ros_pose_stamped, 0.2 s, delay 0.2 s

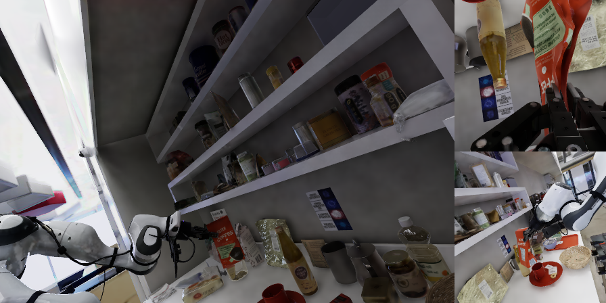R 552 255 358, 81 -12 -57, 28 94 20, 11. Camera 162 -677 542, 56 82 12, 77 -46 -43
pose: {position: {x: 0.5516, y: 0.2549, z: 0.3581}, orientation: {x: 0.173, y: 0.869, z: 0.020, w: 0.463}}
gripper: {position: 0.0106}

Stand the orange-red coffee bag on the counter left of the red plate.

pose: {position: {x: 0.5592, y: 0.3072, z: 0.3314}, orientation: {x: 0.190, y: 0.858, z: 0.035, w: 0.477}}
gripper: {position: 0.0000}
